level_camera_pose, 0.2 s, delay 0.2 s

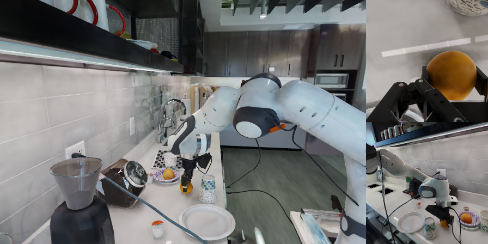R 20 549 1021, -7 100 3, -30 1 -95, 60. Camera 575, 0 20 98, 100 0 0
R505637505493600503470501405060

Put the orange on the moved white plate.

R505610498488599504471500404020
